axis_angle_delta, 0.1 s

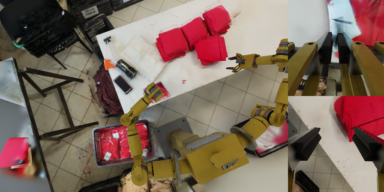R 447 -422 250, 34 8 -94, 80 -54 25, 58. L 476 188 46, 1 0 -100, 8 -100 1, 9. Camera 281 304 1378, 16 -6 -99, -38 -93 -1

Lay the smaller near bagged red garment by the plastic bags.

right position: 0.0 0.0 0.0; gripper: 6.0
left position: -0.2 0.0 -0.1; rotation: -0.09 0.66 -0.75 0.2; gripper: 0.0
